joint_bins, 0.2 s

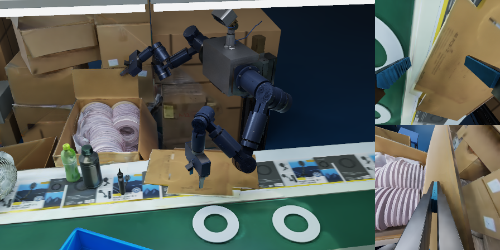R joints 144 -67 43 120 6 -128 -131, 532 -499 218, 62 -43 -65, -32 -90 29, 0. L joints -122 -69 119 -117 -43 128 -49, 466 422 88, 2 -2 -100, 2 -100 2, 91. Torso joints 529. Base. Camera 1003 1488 1201, -35 -75 -56, -91 42 0

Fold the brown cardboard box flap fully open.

120 138 134 136 129 134 126 0 128 128 128 128 128 128 128 253 128 128 128 127
